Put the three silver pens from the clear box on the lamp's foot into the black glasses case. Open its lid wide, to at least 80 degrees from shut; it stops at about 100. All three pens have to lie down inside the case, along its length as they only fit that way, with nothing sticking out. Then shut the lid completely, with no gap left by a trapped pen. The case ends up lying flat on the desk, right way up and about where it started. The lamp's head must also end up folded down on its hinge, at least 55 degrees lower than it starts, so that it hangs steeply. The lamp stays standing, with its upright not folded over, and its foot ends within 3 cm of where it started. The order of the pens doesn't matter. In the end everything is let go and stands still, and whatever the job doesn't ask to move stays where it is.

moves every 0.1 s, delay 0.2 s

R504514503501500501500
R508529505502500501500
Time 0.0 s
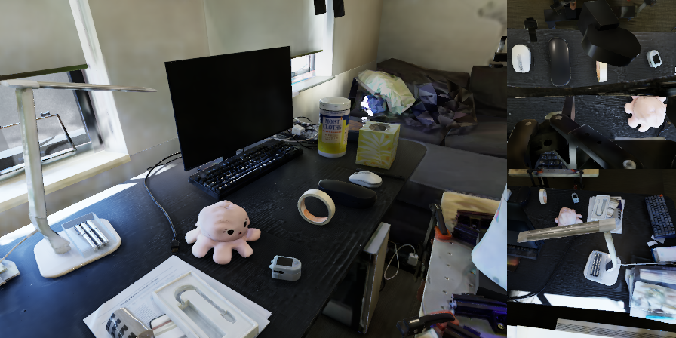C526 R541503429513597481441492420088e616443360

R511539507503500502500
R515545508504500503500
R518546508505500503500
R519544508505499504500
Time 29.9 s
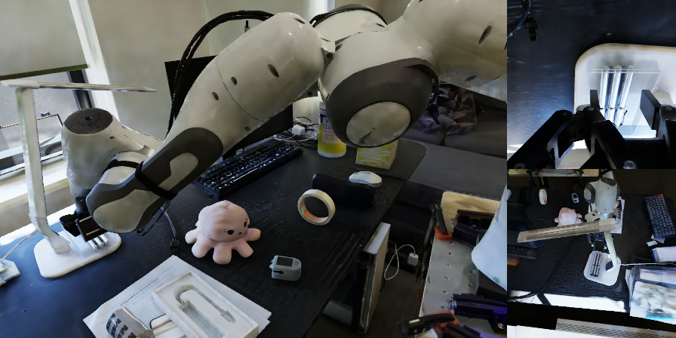C526 R402610399466588534429500429045e534517355

R492507507
R491507508
R490507507
R490507506
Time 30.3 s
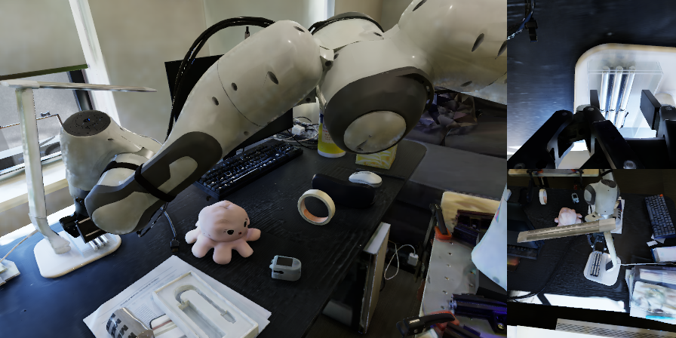C526 R401611400466588534429500429045e534520357

R489507505
R489507505
R489507505
R490507505
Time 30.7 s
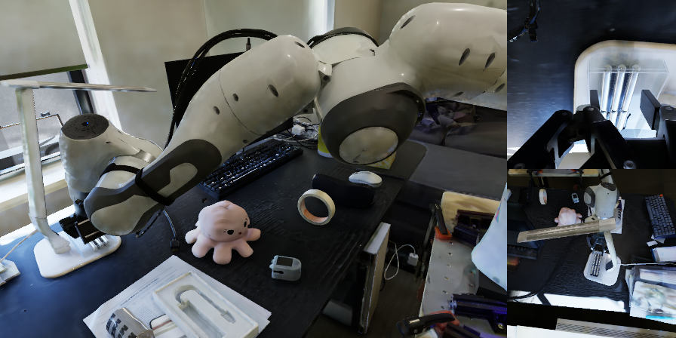C526 R399613402467588534430501429045e534526360

R491508504
R492509503
R493510502
R494510501
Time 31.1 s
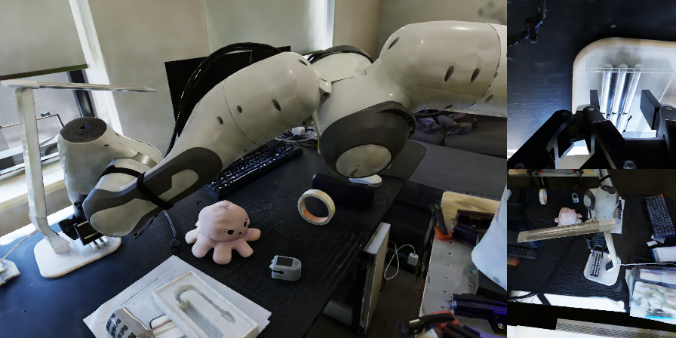C526 R398616403467588534430501429045e534533363

R495510500
R496509500e506526512
R497508500
R497507501
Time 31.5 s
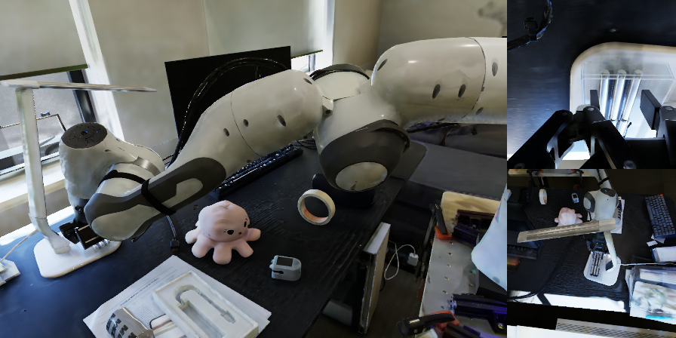C526 R397618403467588534431501428045e535539366

R497506501
R498507501
R499509501
R500500500500500500500
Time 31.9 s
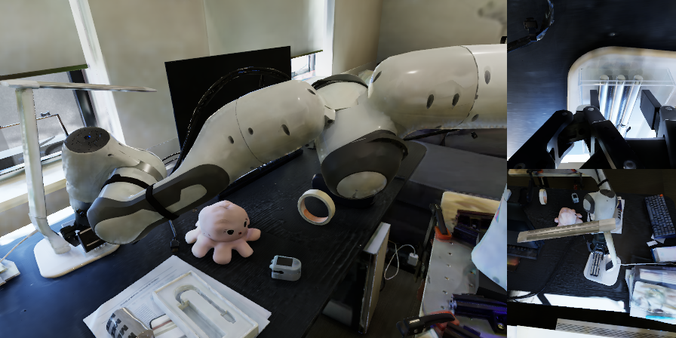C526 R396619403465588533431500427045e536542367

hold
hold
hold
R500500502501500500460
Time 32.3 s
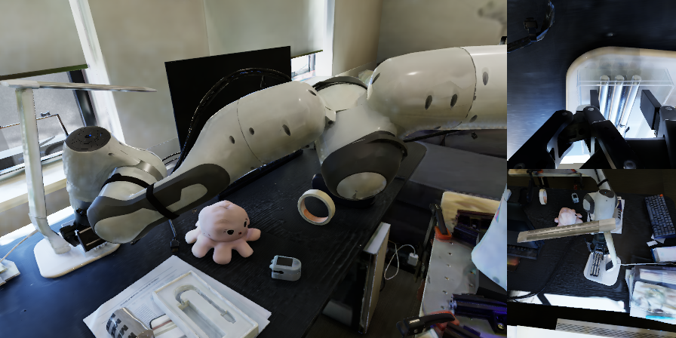C526 R396619402465588532431499428045e536543368

R500500502501500500460
R500500502501500501460
R500501501500500501468
R500501500500500501469
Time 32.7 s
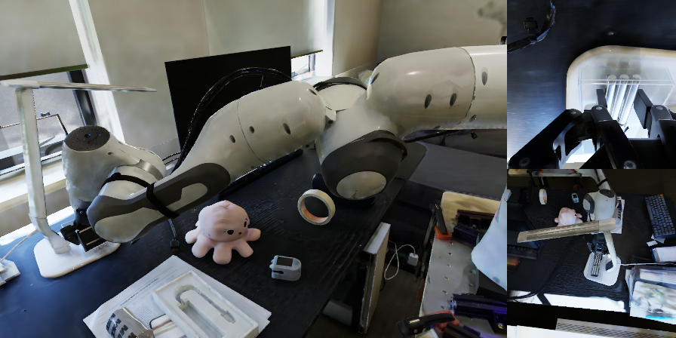C526 R396619403465588533431500427031e536543368

R500502500500501500469e499498498
R500502500500501500469e499497497
hold
hold
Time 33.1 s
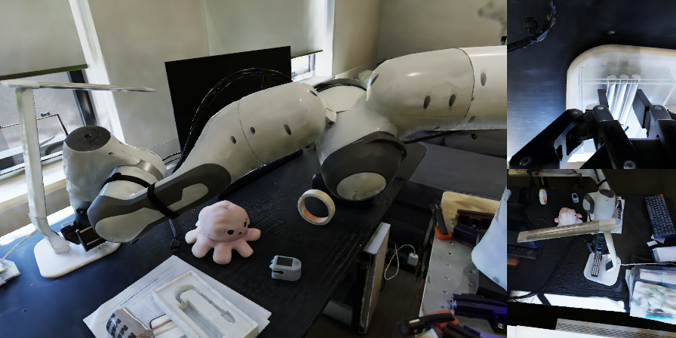C526 R396619403465588533431500427030e537544368

hold
hold
R500495500
R500489500
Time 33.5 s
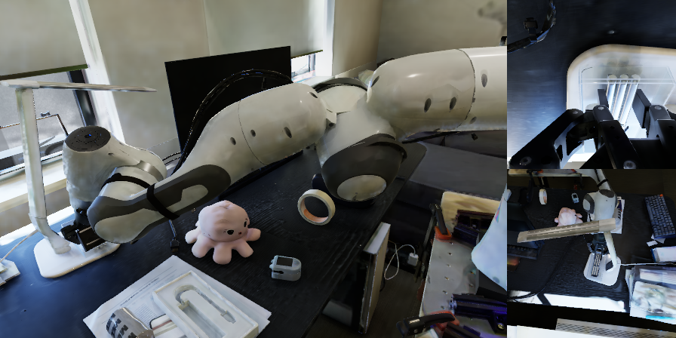C526 R396619403465588533431500428030e537543368

R502482498e490451479
R503474497e489438473
R507466493e490423467
R512462488
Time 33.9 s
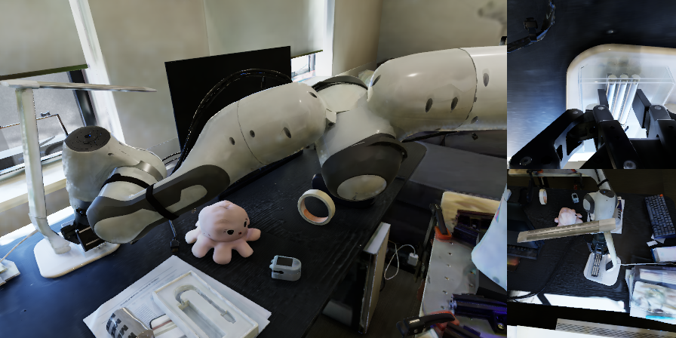C526 R396617403464587533431499428030e535538366

R513469488
R514479490
R512487494
R509492496
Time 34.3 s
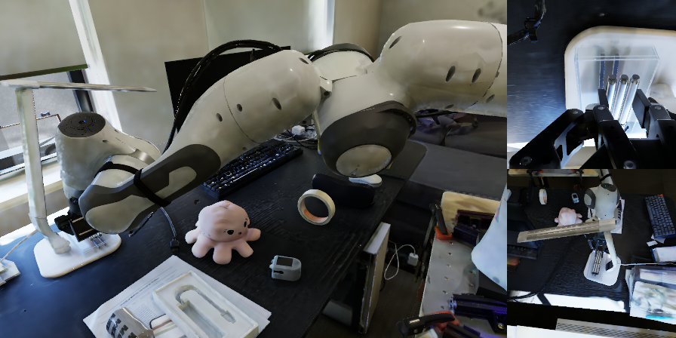C526 R396610401465587534430499429030e534529361

R507493497
R504492497
R505493497
R506497499
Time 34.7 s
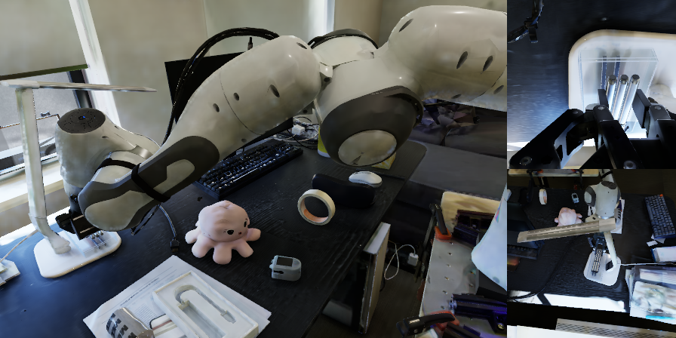C526 R397609400464587534430499428030e534524359

R507502502
R506505504
R504506504
R501504503
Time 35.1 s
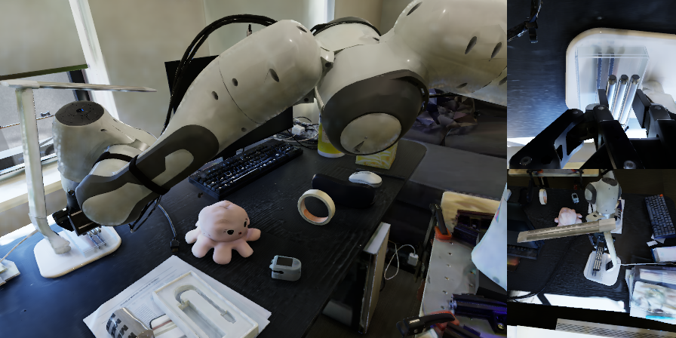C526 R399607399465588533431500427030e534520358

R499502502
R497499501
R497499500
R497499500
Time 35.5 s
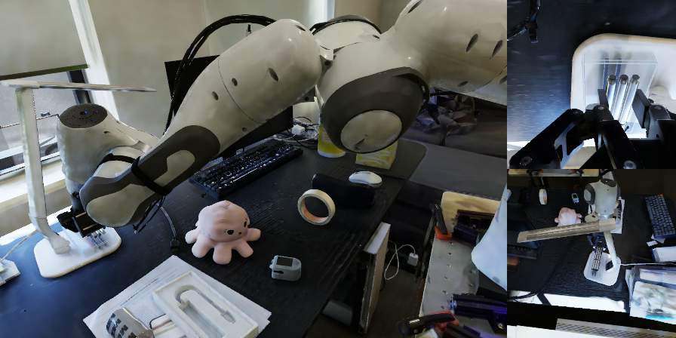C526 R399609400466588533431500428030e534520358

R497499501
R497499501
R497499501
R498499501
R498500501
R499501501
R499502502
R500502502
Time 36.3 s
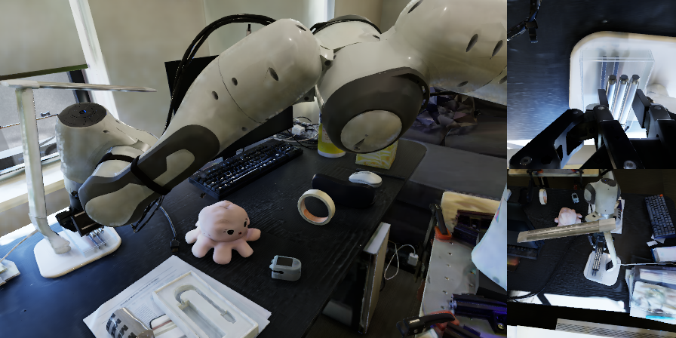C526 R399608400465588533431500428030e534520358

R500502501
R500502500
R500502500
hold
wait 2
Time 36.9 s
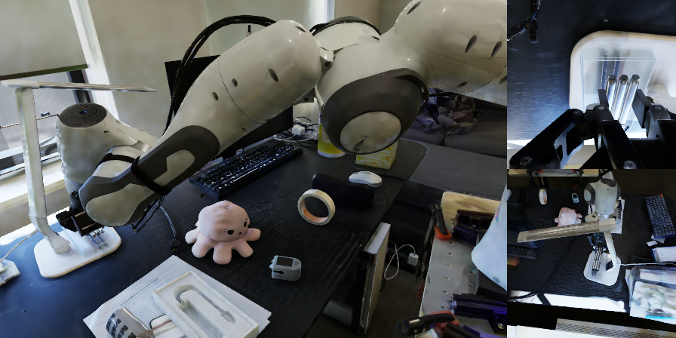C526 R399608400465588533431500427030e534520358

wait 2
R512486488
R514485487
R528470475500499500490
R546460470499499500490
R564452467498499499490
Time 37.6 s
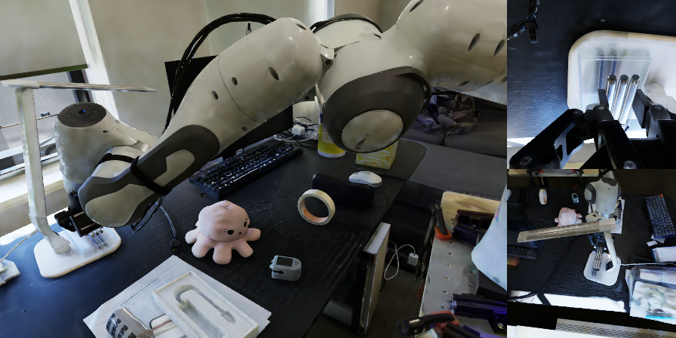C526 R399606398464587533432500427030e535515355

R561463474497500498490
R569473482496500496490
R572483491496499497490
R573485496497497498490
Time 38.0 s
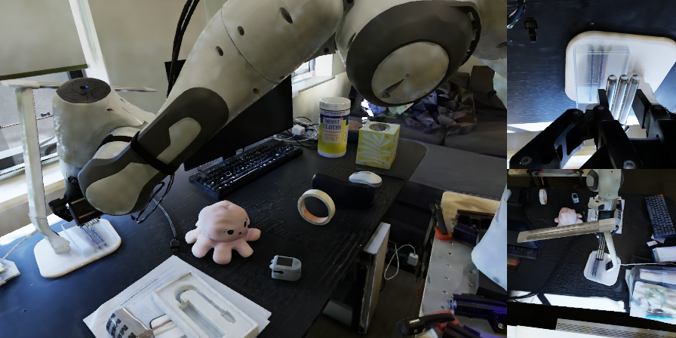C526 R407594391463587532432498427030e539499348

R563487496498497498490
R563488498497496498490
R564489500497496498490
R567490504497495499490
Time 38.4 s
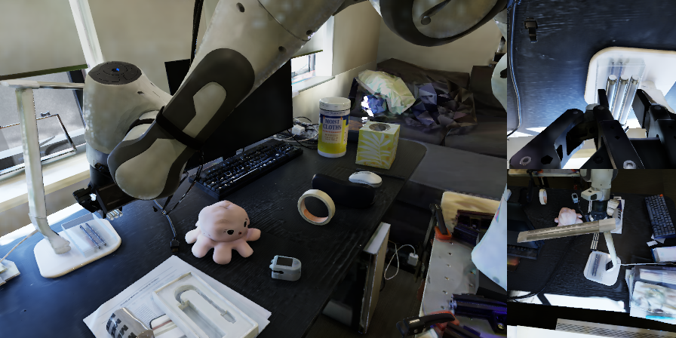C526 R419591392463588531432497427030e545485346

R559491501497496499490
R560492501497496499490
R560492503496495500490
R563492505496495500490
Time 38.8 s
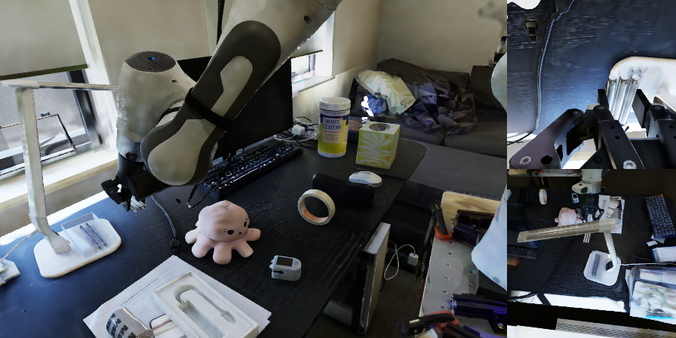C526 R432589396463588529433497426030e551476348

R555493503496495500490
R556492501496495500490
R557491500496494501490
R561491501495494501490
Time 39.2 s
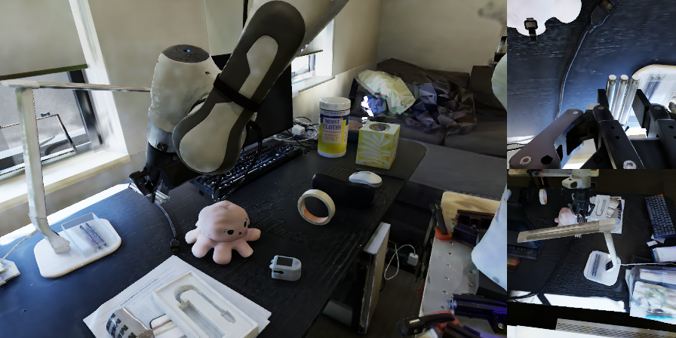C526 R445588402463589527434496425030e557468352

R553492499496495501490
R555491499496495501490
R555490499496494501490
R559491500496494501490
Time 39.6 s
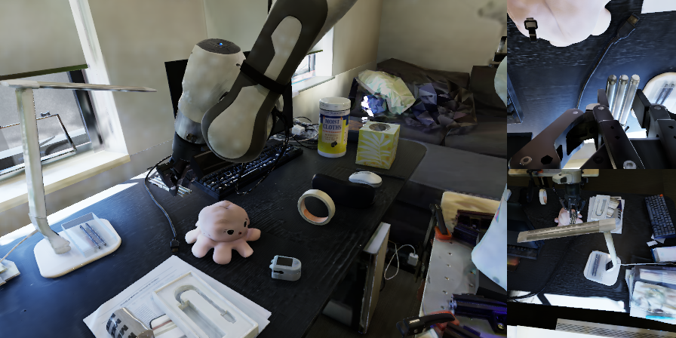C526 R456587407462589524436494424030e564462358

R552491498496495501490
R553490499497495502490
R555490499497495502490
R559491501497495502490
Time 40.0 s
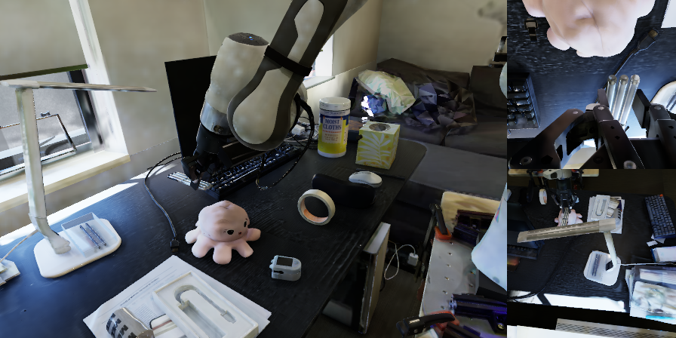C526 R468586411462590521438492422030e571457364

R551492499497496502490
R552491501498496502490
R554491501499495502490
R558491503499495501490
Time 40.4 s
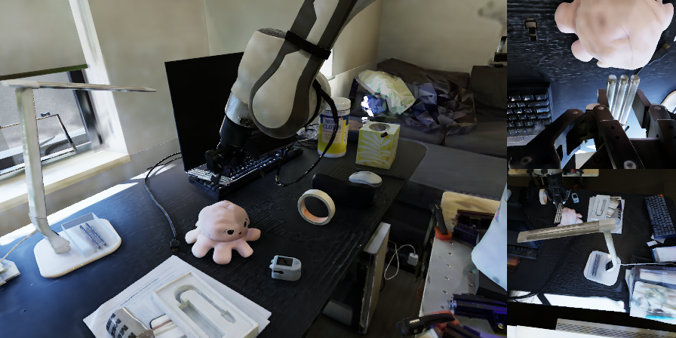C526 R478586415461590517439488422030e578454369

R552492503500496501490
R553492506501496500490
R555493506502496500490
R560495507502495499490
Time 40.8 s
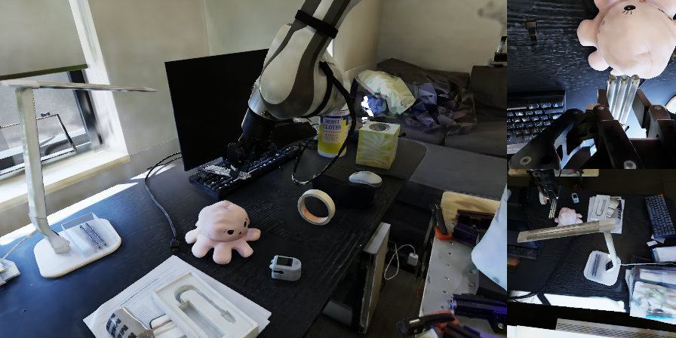C526 R488584418459590513441484421030e586451373

R553497504502495498490
R554498505502495498490
R556498505501495498490
R561498506501495498490
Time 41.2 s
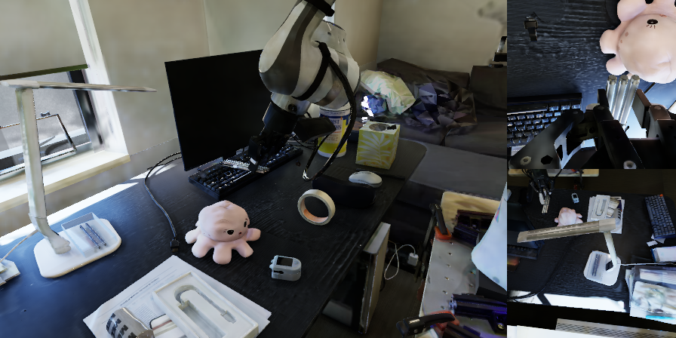C526 R501583423457590511443482420030e592448372

R553498504502496498490
R555498505502496498490
R557498505501496498490
R562499507500496498490
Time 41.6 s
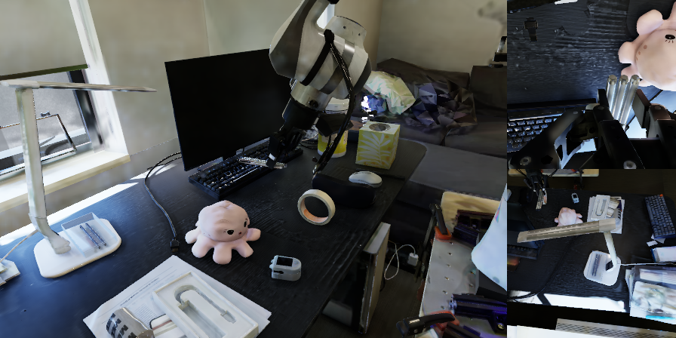C526 R510583427456590509445481419030e595447370

R555499505501497498490
R555499505501498498490
R556499504501497499490
R560499505500497499490
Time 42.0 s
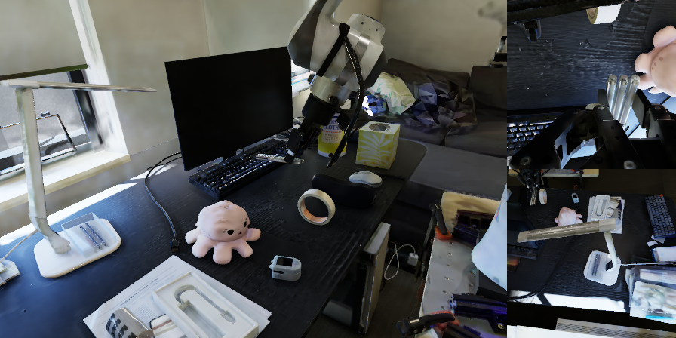C526 R522583432456590507446480418030e599445367

R553499502500497499490
R553499503500497499490
R554500502500496498490
R558501503500496498490
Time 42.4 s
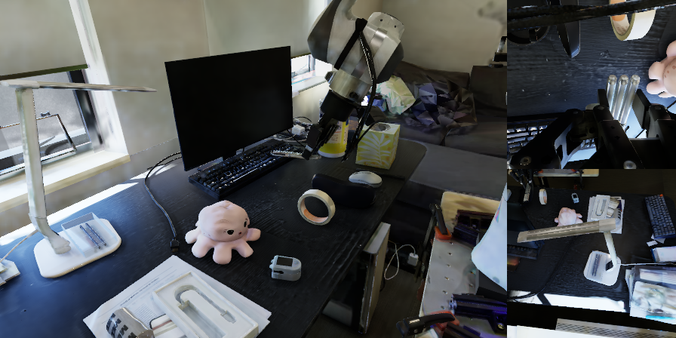C526 R535583438455589505448478418030e603445365

R551501500500497498490
R551502499500497498490
R551503499500496498490
R555504500499496498490
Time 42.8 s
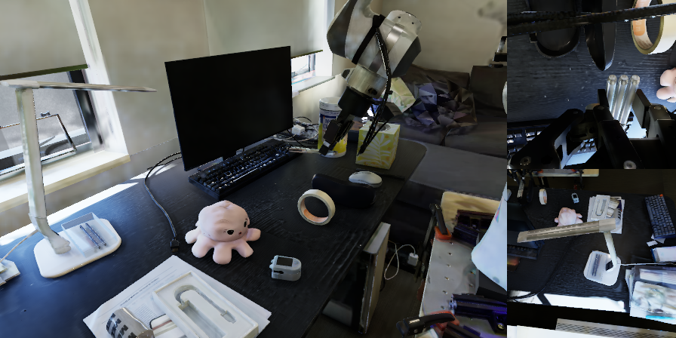C526 R547583443455589503449477417030e606444365

R547504497499496499490
R543515494499497499490
R539526491500496499490
R537535489499496498490
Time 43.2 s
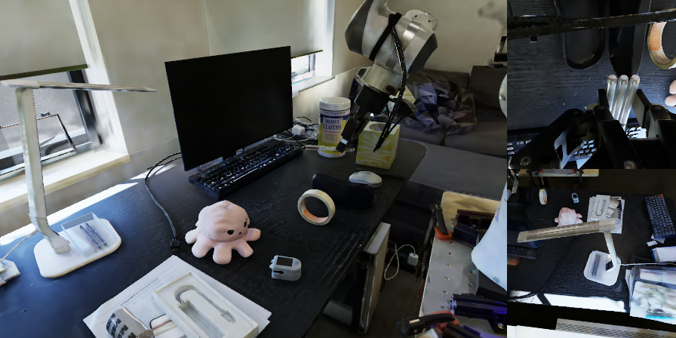C526 R558584447455589502450477417030e608444367

R530533488499497499490
R523534488
R516532489
R513530491
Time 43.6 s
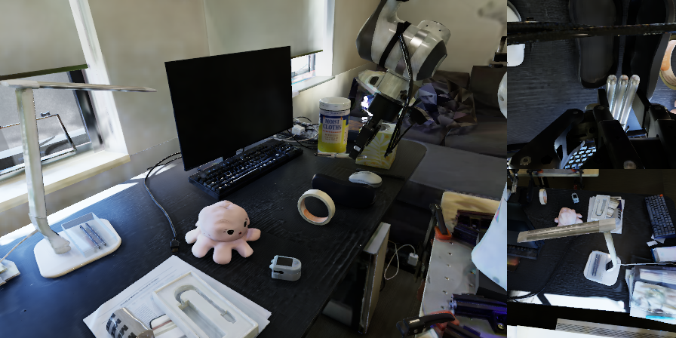C526 R566592445455589499452475416030e608445373

R512527492
R511524493
R510520494
R510518494501499497490
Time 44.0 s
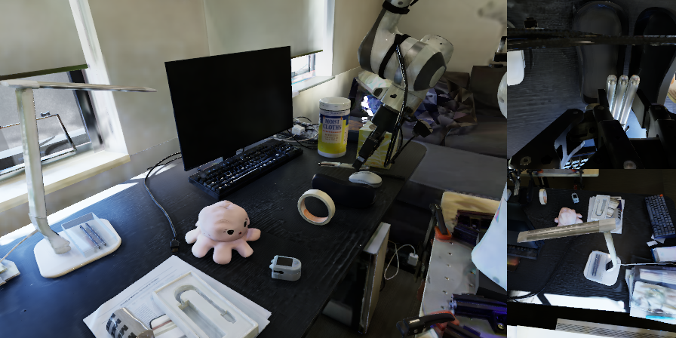C526 R567598445454589499453474416030e606447379

R510516494501499497490
R510516493501499497490
R510516493501500497490
R510513492501500497490
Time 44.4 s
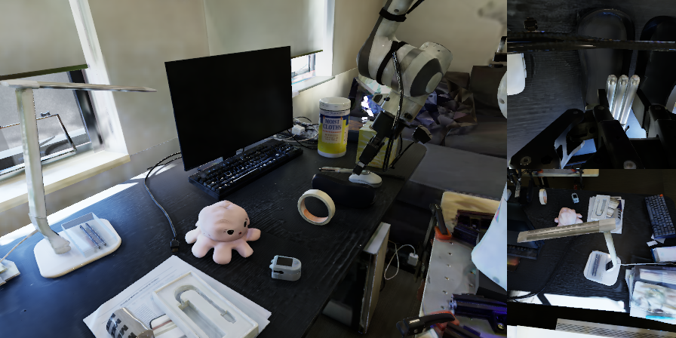C526 R568601445454589498453474416030e606448383

R510510493502500497490
R509507493502500497490
R509506493502500497490
R508505492502499497490
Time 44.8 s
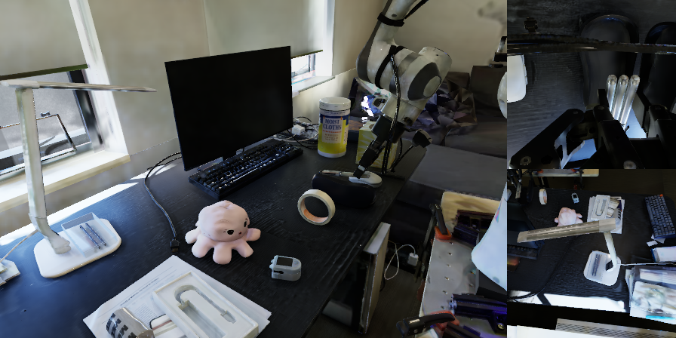C526 R568603445454589498453474416030e605449385

R508505492502499497490
R507504491
R506503491
R504501493
